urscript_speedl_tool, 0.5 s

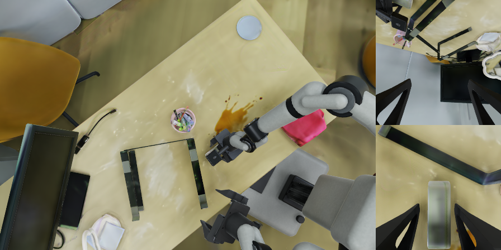R 113 1160 -17, -40 87 -30, -62 -1 79, 55. L 68 848 -163, -54 80 28, -45 1 -89, 89. Camera 1200, 0 100 7, 100 0 0

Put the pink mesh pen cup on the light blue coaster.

speedl(in_tool([0.022, 0.001, -0.096, 0.00, 0.00, 0.00]), a=5) # right
rq_move(97) # right
speedl(in_tool([0.000, 0.000, 0.000, 0.00, 0.00, 0.00]), a=5) # left
rq_move(2) # left
